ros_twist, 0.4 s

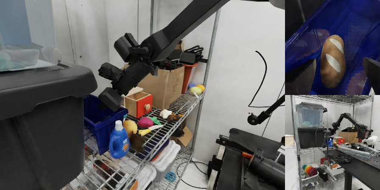R 624 73 159, 62 35 -71, 54 -84 6, 56. Camera 256 324 357, 59 -72 -37, -77 -64 2

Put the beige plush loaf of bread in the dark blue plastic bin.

twist: {linear: {x: -0.027, y: -0.036, z: 0.036}, angular: {x: -0.02, y: -0.02, z: -0.03}}
gripper: {position: 0.056}
